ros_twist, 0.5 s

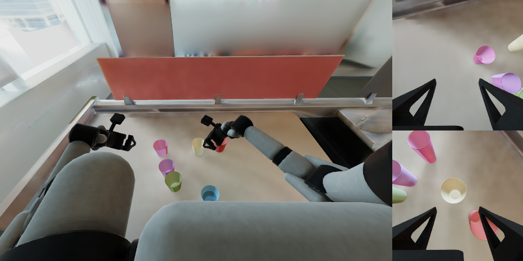R 556 2 130, 28 50 -82, 87 -50 -1, 89. L 499 394 183, 55 -15 -82, -26 -97 0, 89. Base. Camera 62 59 706, 70 1 -72, 1 -100 -1

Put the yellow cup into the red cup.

right_twist: {linear: {x: 0.004, y: 0.054, z: -0.082}, angular: {x: -0.01, y: 0.02, z: 0.01}}
right_gripper: {position: 0.089}
left_twist: {linear: {x: 0.000, y: 0.000, z: 0.000}, angular: {x: 0.00, y: 0.00, z: 0.00}}
left_gripper: {position: 0.089}
cmd_vel: {linear: {x: 0.000, y: 0.000}, angular: {z: 0.000}}
